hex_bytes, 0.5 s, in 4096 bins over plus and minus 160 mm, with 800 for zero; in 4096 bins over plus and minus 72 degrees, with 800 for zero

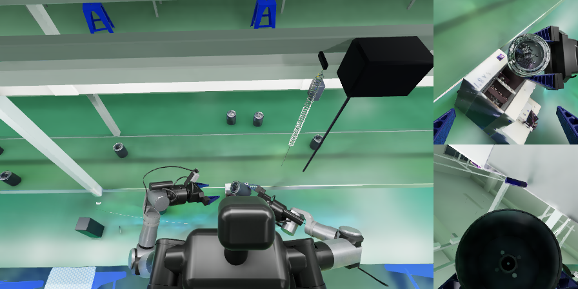R 94 1122 464, -82 -2 57, -51 49 -71, 69. L -50 1076 442, 83 45 33, 53 -42 -74, 103. Camera 1345, -2 83 55, 100 3 0

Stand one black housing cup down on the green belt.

8008008008008008008C38B3995BDF80380A79C12F
